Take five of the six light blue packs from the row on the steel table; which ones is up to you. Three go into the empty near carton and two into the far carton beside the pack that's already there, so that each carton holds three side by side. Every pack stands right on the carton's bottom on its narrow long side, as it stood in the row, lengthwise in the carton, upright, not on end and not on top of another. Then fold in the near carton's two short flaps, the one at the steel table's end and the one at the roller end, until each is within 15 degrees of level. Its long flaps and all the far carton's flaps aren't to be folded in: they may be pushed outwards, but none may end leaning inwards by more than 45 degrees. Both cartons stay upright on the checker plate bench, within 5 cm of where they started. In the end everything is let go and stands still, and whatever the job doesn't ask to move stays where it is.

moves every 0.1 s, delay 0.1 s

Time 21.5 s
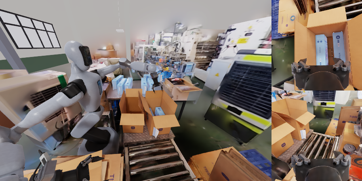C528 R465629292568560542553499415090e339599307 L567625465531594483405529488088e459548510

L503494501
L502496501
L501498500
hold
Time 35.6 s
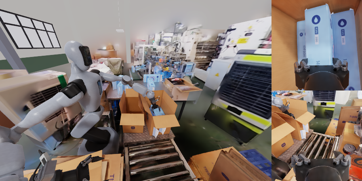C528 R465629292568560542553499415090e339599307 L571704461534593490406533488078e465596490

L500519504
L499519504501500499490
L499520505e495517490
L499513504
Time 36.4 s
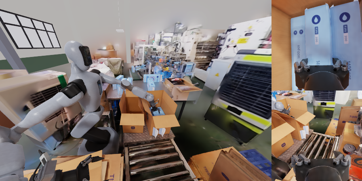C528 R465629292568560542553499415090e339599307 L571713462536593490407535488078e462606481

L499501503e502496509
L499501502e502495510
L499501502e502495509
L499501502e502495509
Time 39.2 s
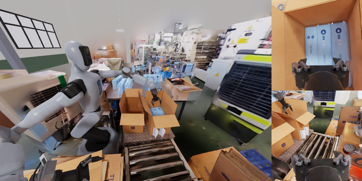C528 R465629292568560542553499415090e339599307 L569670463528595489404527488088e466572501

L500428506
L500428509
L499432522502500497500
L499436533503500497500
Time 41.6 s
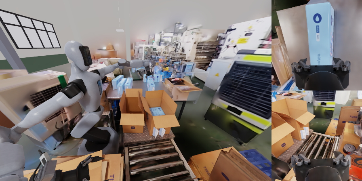C528 R465629292568560542553499415090e339599307 L559624575529593523405530503088e450554532

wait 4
L504509500
L509519500
L508526499
L505525501
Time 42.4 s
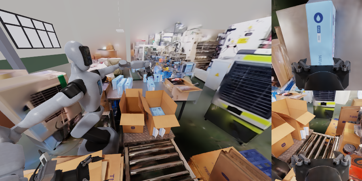C528 R465629292568560542553499415090e339599307 L562628575530593523405530504088e452558530

L502523502
L501522500
L501517499499500498500
L501512499499500496500
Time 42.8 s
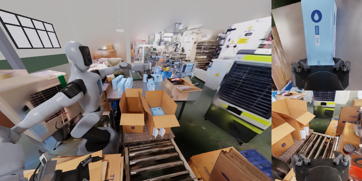C528 R465629292568560542553499415090e339599307 L563637575531592523405531504088e453563529

L498505501
hold
L500499499500500500460
L500499501500499500460
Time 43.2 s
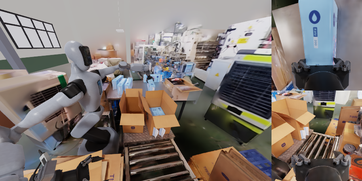C528 R465629292568560542553499415090e339599307 L563640575533592522406533504086e451561533

L499499501500499500460
L499500502500499500460
L499500501500500500460
L499500501500500500460
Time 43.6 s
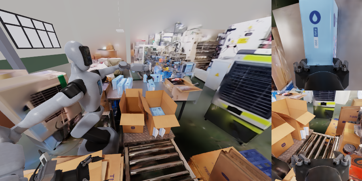C528 R465629292568560542553499415090e339599307 L563639575533592522406534503080e451561533

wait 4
L496489501
L492478501
L488459500
L489445498
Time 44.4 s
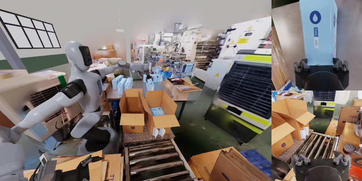C528 R465629292568560542553499415090e339599307 L559636576531592523405531503079e447557536

L487441495
L485443492
L482445486
L480445481
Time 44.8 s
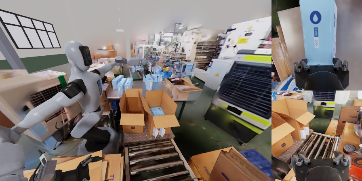C528 R465629292568560542553499415090e339599307 L551616575531592523405532502079e437545542

L477449472
L476453465
L475463455500501499490
L474470450
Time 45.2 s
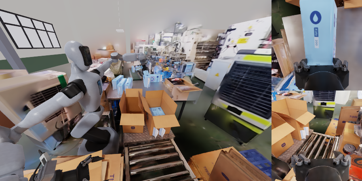C528 R465629292568560542553499415090e339599307 L540599565531592523405532501079e425535546

L474479445
L474485443500502500490
L475491440e485477493
L477493439e487475489
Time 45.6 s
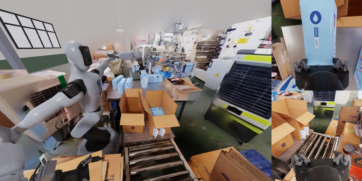C528 R465629292568560542553499415090e339599307 L528594544530593522405530500079e416529548

L476493441
L475495441502501500490
L476496439e496476481
L477494438e495473477
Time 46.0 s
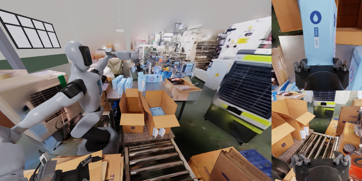C528 R465629292568560542553499415090e339599307 L517595521528593523404529499079e413521543

L476494443
L475496443501501500490
L476495440e496468463
L477495440e484451440
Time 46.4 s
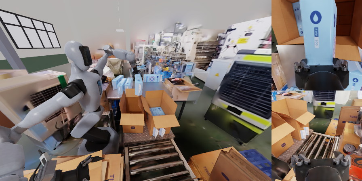C528 R465629292568560542553499415090e339599307 L506595497526594522404527499079e412512533

L478494449502501498490
L478495454
L484496462502500499490e484474447
L489495471e486482457
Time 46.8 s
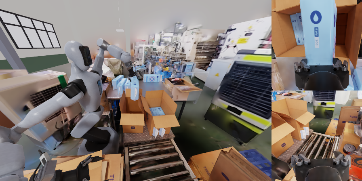C528 R465629292568560542553499415090e339599307 L495596475526594522404527499079e407497512

L498495487
L501495495
L503496498
L503496498
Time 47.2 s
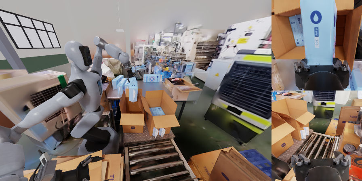C528 R465629292568560542553499415090e339599307 L493595470526594523404527500079e404493503

L503496498
L503496498
L503496498
L502497498
L501498499
hold
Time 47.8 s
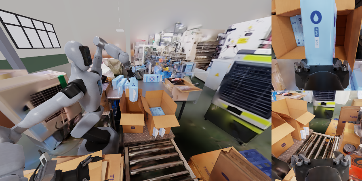C528 R465629292568560542553499415090e339599307 L493595470527593523404528500078e404493503

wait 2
L501515500
L501529499
L496548500e515502486
L496556502501500500490e520503483
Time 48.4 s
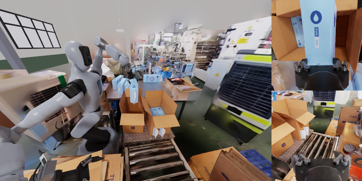C528 R465629292568560542553499415090e339599307 L495601469529593522405530500078e407494502

L507551504
L516543503
L528532502e533512480
L533525501e530512478
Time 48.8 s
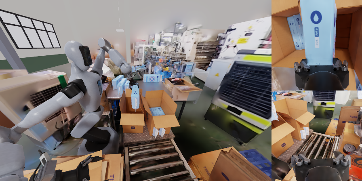C528 R465629292568560542553499415090e339599307 L500619469529593523405530501078e418497496

L532523503
L527526503
L509531502
L496534502
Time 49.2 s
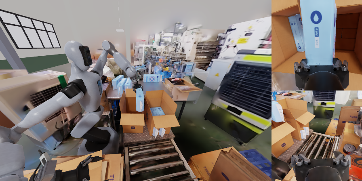C528 R465629292568560542553499415090e339599307 L511629469530593523405531501078e430503491

L489544502
L489551502
L489561502500499501490
L491566502500499500490
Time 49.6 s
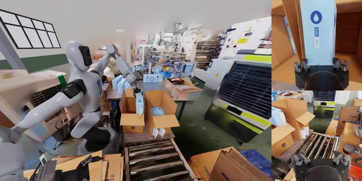C528 R465629292568560542553499415090e339599307 L510646469531592523405532501078e440511491

L490570502500500500490
L490570503
L491569504500499501490
L493568502
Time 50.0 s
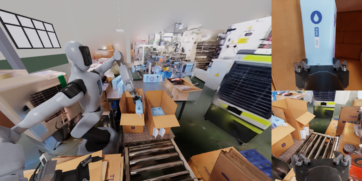C528 R465629292568560542553499415090e339599307 L509672469534591523406534501078e454527490

L495564502500499500490
L496562503
L499557503
L501554503
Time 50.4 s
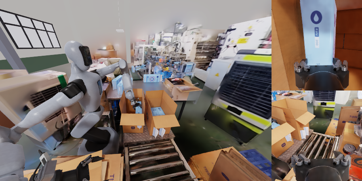C528 R465629292568560542553499415090e339599307 L509696469534591522406535500078e463547488

L502548502
L501546503
L500535503e504535503
L499525503e502526506
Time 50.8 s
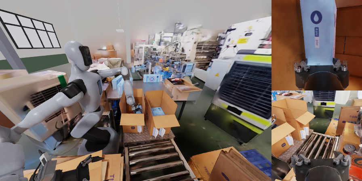C528 R465629292568560542553499415090e339599307 L510715468534591522406535500078e467563485

L498512502
L498505501
L498502502
L497502502
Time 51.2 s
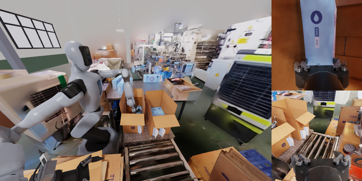C528 R465629292568560542553499415090e339599307 L510719469534591523406535500078e468569487

L497503502
L498503502
L498502502
L498502502
L498502502
L498502502
L498502502
L498502502
L498502502
L498502502501500500514
L498502502501500500506
L497502502
L494503501
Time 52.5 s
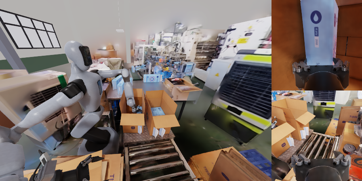C528 R465629292568560542553499415090e339599307 L512718469535591523407536500085e468569487

L494503501
L495502501
L492491501
L490479501
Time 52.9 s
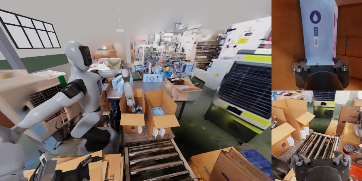C528 R465629292568560542553499415090e339599307 L511718469535591523406535501085e468567487

L494461500499500502500
L501448498499500502500
L507435497500500502500
L506430497500501504500
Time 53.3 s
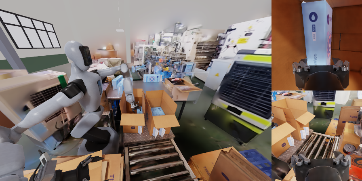C528 R465629292568560542553499415090e339599307 L506703470529593524404530500084e465554489

L506426498499501503505
L504426499499500503505
L497429500500500503500
L495429501500501501500
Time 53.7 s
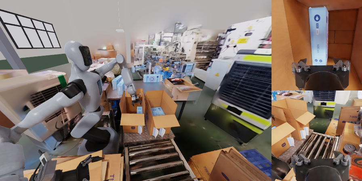C528 R465629292568560542553499415090e339599307 L504676470520595524402521500088e455530491

L489430503499501501500
L487430503499501501500
L485432507499501501500
L484434511499501501500
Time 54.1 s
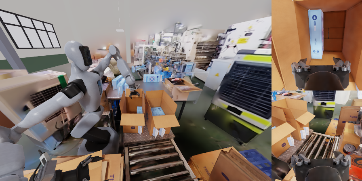C528 R465629292568560542553499415090e339599307 L496650473515596524401515500088e439511495

L480442524498501501500
L478449533498501501500
L473463546497501502500e443480529
L474473551496502501500e444487534
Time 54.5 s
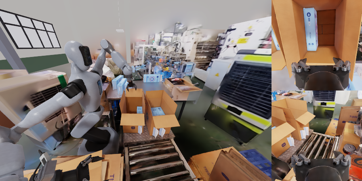C528 R465629292568560542553499415090e339599307 L486629484511597521401511502088e417498504

L472485558496501501500
L473492558496501501500
L472496560496501502500
L473496559496501501500
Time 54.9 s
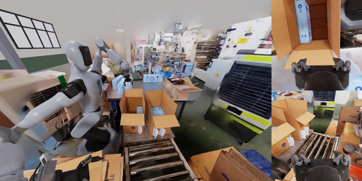C528 R465629292568560542553499415090e339599307 L474624507508598516400507505088e397497518

L474496559496501501500e452518541
L474496559495501501500e453522539
L476496558495501500500
L476495561496500500500
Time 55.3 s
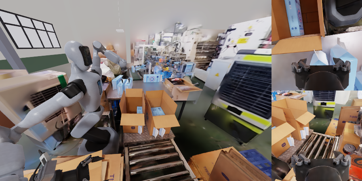C528 R465629292568560542553499415090e339599307 L461624532504599510400503508088e380503532

L476496561496500501500
L476496562496500501500
L476496561496500501500e475518516
L477496561496500500500e479519515
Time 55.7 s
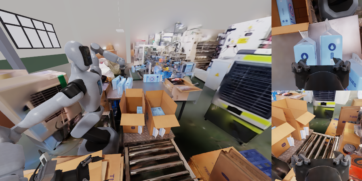C528 R465629292568560542553499415090e339599307 L449623556500600505401499510088e368509538

L483496549497500499500
L487496539499500499500
L496497521
L502497508
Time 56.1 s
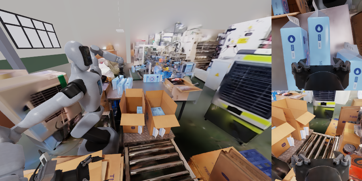C528 R465629292568560542553499415090e339599307 L441623573498600501401498511088e363513542

L504497501
L504498501
L504498501
L504498500
L503498500
L502499500
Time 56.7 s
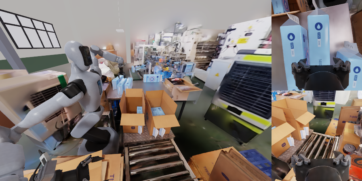C528 R465629292568560542553499415090e339599307 L441622574499600501401499511088e363514543

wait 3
L500510508
L499520515
L496529510
L497532503
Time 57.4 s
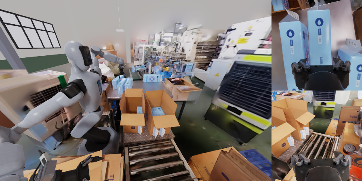C528 R465629292568560542553499415090e339599307 L442627578500600501401500512088e363516545

L497531499
L496528498
L496516499
L497506499
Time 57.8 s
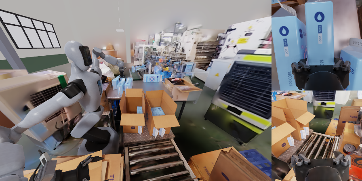C528 R465629292568560542553499415090e339599307 L442637578500600501401500512088e365520549

L498501500500500501460
L498502500500500501460
L499501500500500501460
L499502500500499501460
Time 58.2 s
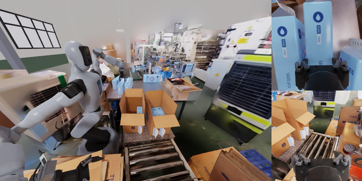C528 R465629292568560542553499415090e339599307 L441638578499600501401499512074e366520549

L499502500499499500460
L499502500499500500460
L498502500500500500460
L499502500
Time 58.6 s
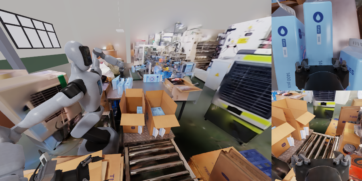C528 R465629292568560542553499415090e339599307 L441638578500600501401499512072e366520549

hold
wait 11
L499488500
L499475500
L500456501
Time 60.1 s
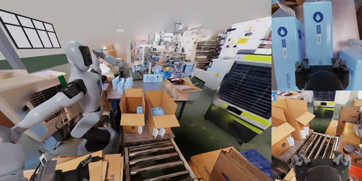C528 R465629292568560542553499415090e339599307 L440636577498600500401498511072e365519548

L505442504
L505437505
L505438504
L507439496
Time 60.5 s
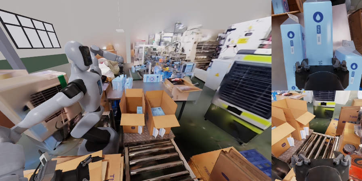C528 R465629292568560542553499415090e339599307 L440616577498600499401498511072e363513541

L510439488
L515450471501500499490
L519461459502499499490
L521479446e512474465
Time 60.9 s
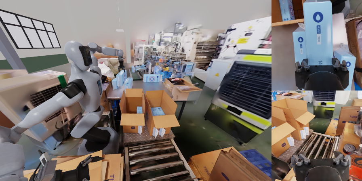C528 R465629292568560542553499415090e339599307 L444596568499600499400499510072e363505532

L521490441501499500490e516473462
L519498439
L520500439501499501490
L521500438
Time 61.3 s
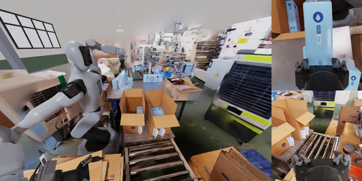C528 R465629292568560542553499415090e339599307 L453593544499600499400499507072e368497520

L521500438
L521500438501500500490e519488474
L521500438501499500490
L521501438
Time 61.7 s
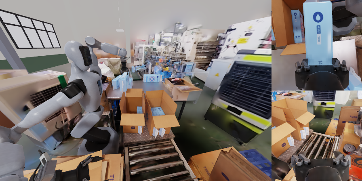C528 R465629292568560542553499415090e339599307 L462593519499600499400499504072e375492510

L521501438501500501490e524496489
L522501438501499500490e526499496
L523500436
L523499438501501500490
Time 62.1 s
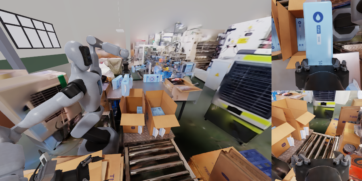C528 R465629292568560542553499415090e339599307 L470595494499600500400499502072e385490505

L522499440501500500490e534502493
L518499452e529506507
L513498461
L507498479
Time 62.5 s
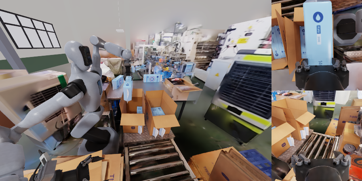C528 R465629292568560542553499415090e339599307 L477595473499600501400499501072e396490501

L503498492e505502502
L502498498e502502506
L501498497
L501497498
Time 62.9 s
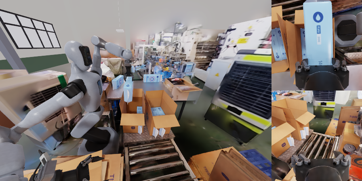C528 R465629292568560542553499415090e339599307 L479596470499600501400499501072e399491502

L501497498
L501498498
L500498499
hold
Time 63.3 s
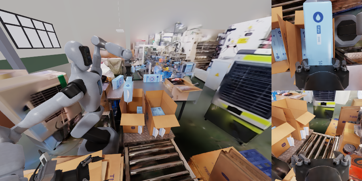C528 R465629292568560542553499415090e339599307 L479595470499600500400499502072e400491502

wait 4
L500514500
L500529500
L497546500e525511518
L496555501e531515521
L495559499
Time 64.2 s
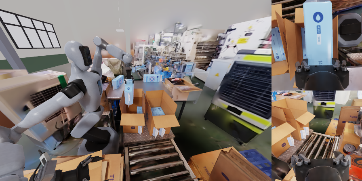C528 R465629292568560542553499415090e339599307 L480607470501600501400501501072e405493505

L494558499
L494556499
L494555501
L493553501500499503490e535521506
